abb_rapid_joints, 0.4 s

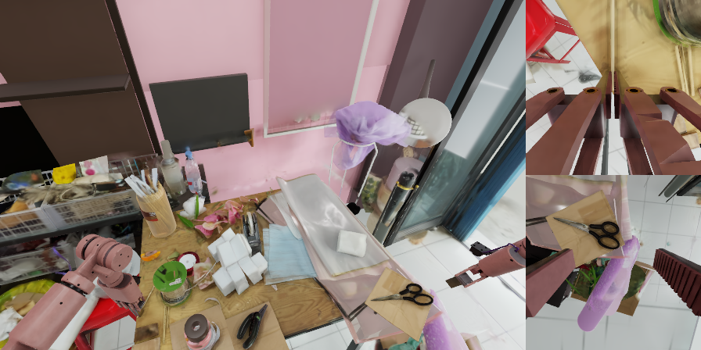R joints -102 63 144 -118 54 118 -30, 400 -524 191, 23 10 -97, 40 -92 0, 81. L joints -94 -105 95 -94 5 96 -8, 389 381 16, 0 -1 -100, -19 -98 1, 2. Torso joints 275. Base. Camera 57 0 823, 78 0 -63, 0 -100 0
T_ROB_R: MoveAbsJ [-102.1,63.3,143.5,-117.6,53.8,117.6,-30.2], vmax, fine, tool0;
T_ROB_R: g_MoveTo 80.5;
T_ROB_L: MoveAbsJ [-93.6,-104.5,95.5,-93.8,4.9,95.6,-8.0], vmax, fine, tool0;
T_ROB_L: g_MoveTo 2.5;
Set_torso [275.1];
Set_base [0.0,0.0,0.0];

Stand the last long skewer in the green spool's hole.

T_ROB_R: g_MoveTo 81.4;
T_ROB_L: MoveAbsJ [-93.5,-104.6,95.6,-94.5,5.1,96.2,-8.0], vmax, fine, tool0;
T_ROB_L: g_MoveTo 0.2;
